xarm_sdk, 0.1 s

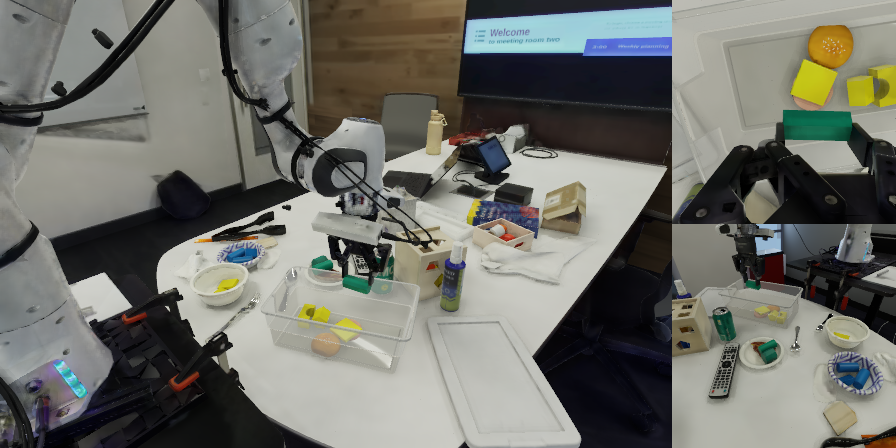R 534 -134 159, -3 0 -100, -29 96 1, 60. Camera 13 -581 631, 64 63 -44, 69 -72 -2
arm.set_servo_cartesian([534.1, -133.6, 159.4, 179.4, -1.8, -163.2])
arm.set_gripper_position(578)

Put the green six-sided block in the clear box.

arm.set_servo_cartesian([517.3, -159.4, 159.8, 179.9, 0.2, -158.8])
arm.set_gripper_position(189)
